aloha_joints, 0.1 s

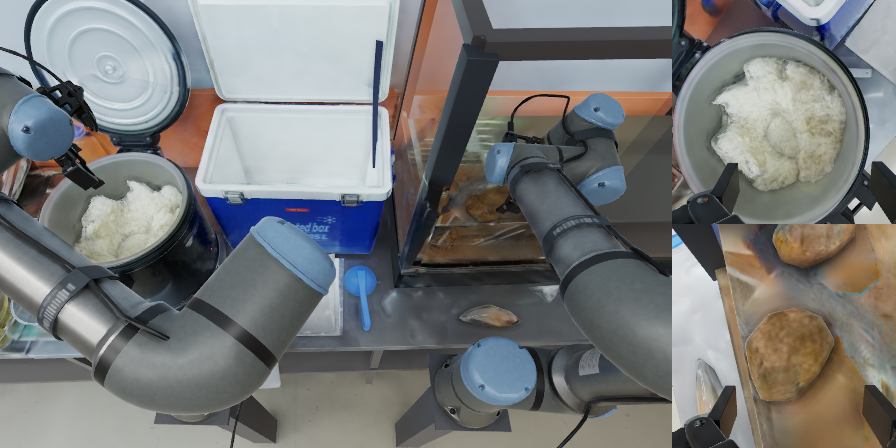R joints -94 -82 -122 -61 105 -84, 414 -399 366, 10 26 -96, 98 -18 5, 84. L joints -31 -62 -108 -92 77 107, 328 481 554, 26 0 -97, -74 -64 -20, 87. Camera -181 -18 1159, 54 2 -84, 2 -100 -1
[-0.548, -1.079, -1.886, -1.609, 1.348, 1.867, 0.99, -1.642, -1.432, -2.130, -1.071, 1.841, -1.472, 0.96]

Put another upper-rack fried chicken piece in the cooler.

[-0.548, -1.079, -1.886, -1.609, 1.348, 1.867, 1.00, -1.515, -1.377, -2.159, -1.071, 1.696, -1.005, 0.95]
